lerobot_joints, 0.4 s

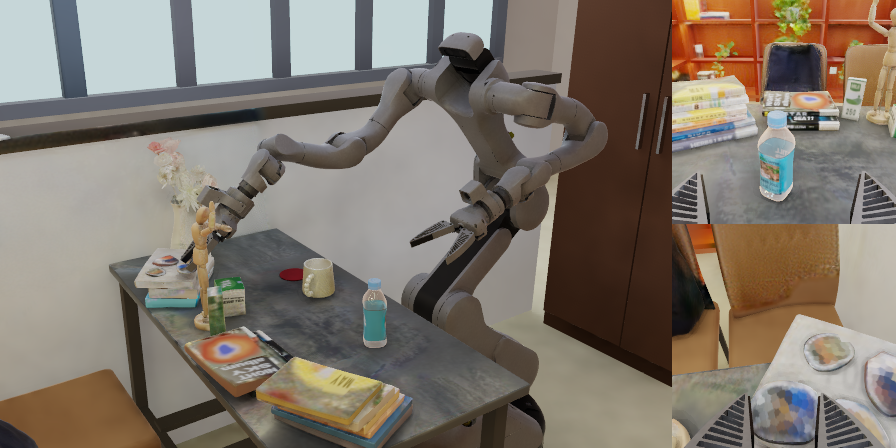R joints -5 2 -7 -63 30 -61 -36, 804 -185 120, 68 -11 -73, -17 -99 0, 53. L joints 127 -4 -9 -163 -6 17 -6, 340 268 199, 93 1 -37, 2 -100 0, 119. Camera 1450 1490 868, -52 -78 -34, -83 56 0
{"right_j1.pos": -5.1, "right_j2.pos": 1.9, "right_j3.pos": -7.5, "right_j4.pos": -63.1, "right_j5.pos": 30.4, "right_j6.pos": -60.6, "right_j7.pos": -35.5, "right_grip.pos": 44, "left_j1.pos": 127.0, "left_j2.pos": -4.3, "left_j3.pos": -9.3, "left_j4.pos": -162.6, "left_j5.pos": -6.0, "left_j6.pos": 17.2, "left_j7.pos": -6.3, "left_grip.pos": 99}

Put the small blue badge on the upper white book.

{"right_j1.pos": -0.7, "right_j2.pos": 1.7, "right_j3.pos": -9.2, "right_j4.pos": -53.4, "right_j5.pos": 28.9, "right_j6.pos": -54.6, "right_j7.pos": -32.0, "right_grip.pos": 40, "left_j1.pos": 127.0, "left_j2.pos": -4.3, "left_j3.pos": -9.3, "left_j4.pos": -162.6, "left_j5.pos": -6.0, "left_j6.pos": 17.2, "left_j7.pos": -6.3, "left_grip.pos": 99}
